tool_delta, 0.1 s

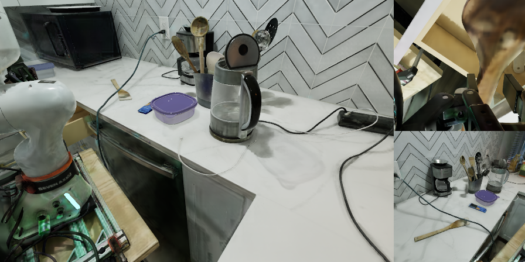R -752 336 844, 29 95 -9, 1 9 100, 32. Camera 403, -1 57 82, 100 2 0

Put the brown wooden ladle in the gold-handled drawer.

R546507532502509506469
